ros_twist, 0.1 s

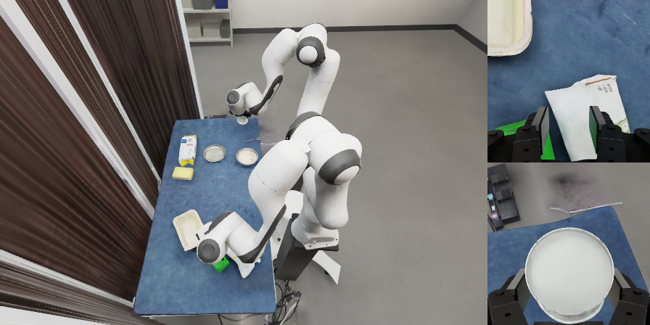R 359 -438 138, -9 -56 -82, -99 16 0, 59. L 392 376 117, 2 -38 -92, -81 -54 21, 34. Camera 265 714 1116, 5 -62 -78, -100 -7 -1

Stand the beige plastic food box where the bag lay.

right_twist: {linear: {x: 0.000, y: 0.000, z: 0.000}, angular: {x: 0.00, y: 0.00, z: 0.00}}
right_gripper: {position: 0.059}
left_twist: {linear: {x: 0.085, y: 0.026, z: -0.001}, angular: {x: -0.26, y: 0.30, z: 1.35}}
left_gripper: {position: 0.034}
